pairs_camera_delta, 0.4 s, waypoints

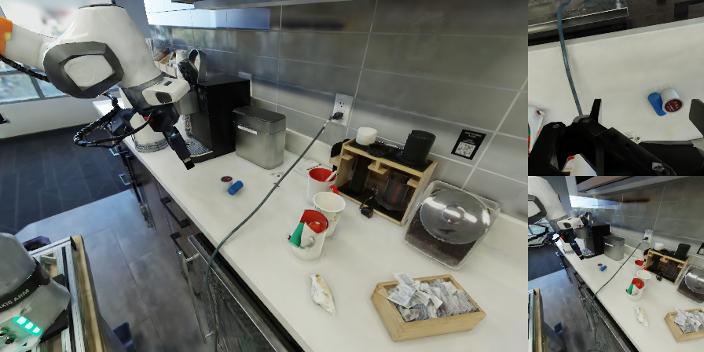R -209 -41 618, 22 74 63, -52 -46 72, 87. Camera 521, 1 -84 -54

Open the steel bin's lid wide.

position x=+76 y=-93 z=+131 rotation rx=+11.9 ry=-2.6 rz=-14.9 grip=+1
